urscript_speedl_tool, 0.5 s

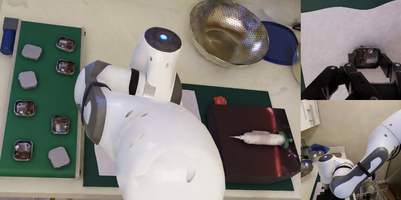R 155 824 441, 1 100 0, -8 0 100, 46. Camera 859, 21 82 53, 97 -25 0

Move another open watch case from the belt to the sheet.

speedl(in_tool([-0.002, 0.000, 0.020, 0.00, 0.00, 0.00]), a=5)
rq_move(236)
